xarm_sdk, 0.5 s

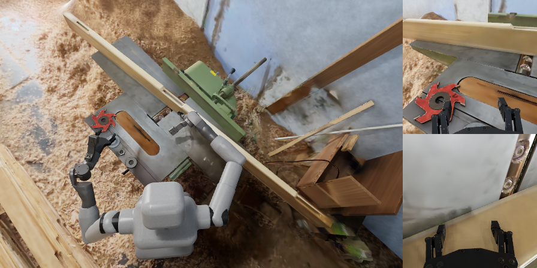R 621 -113 48, 46 14 -88, 60 69 42, 72. L 469 326 149, 93 -27 -26, -29 -96 -1, 72. Camera 4 6 1329, 36 -17 -92, -6 -99 16
right.set_servo_cartesian([621.3, -112.9, 48.3, 154.6, 13.5, 132.7])
right.set_gripper_position(841)
left.set_servo_cartesian([469.3, 325.5, 149.0, -177.8, -74.8, -18.8])
left.set_gripper_position(850)

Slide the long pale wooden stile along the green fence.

right.set_servo_cartesian([623.7, -112.3, 51.3, 154.0, 13.5, 132.7])
right.set_gripper_position(850)
